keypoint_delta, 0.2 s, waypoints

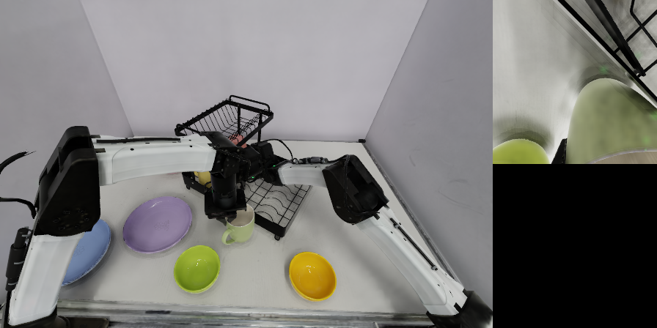R -89 544 545, -95 30 2, -4 -4 -100, 90. L -48 510 347, 0 100 0, 99 0 14, 6. Camera 591, 1 66 76, 100 -1 0

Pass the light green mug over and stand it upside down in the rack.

R542478503498494496500499504 L500494500496499500508500501
